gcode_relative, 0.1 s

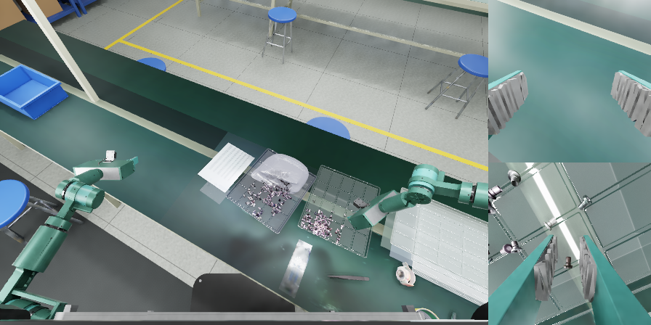R 371 -413 15, 17 12 -98, 55 -83 -1, 21. L 563 455 104, 76 -2 -65, -1 -100 2, 80. Base. Camera 61 -2 842, 56 0 -83, 0 -100 0

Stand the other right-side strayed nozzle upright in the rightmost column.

T1 G91 G1 X0.0 Y0.0 Z0.0 A0.0 B0.0 C0.0 S16.8
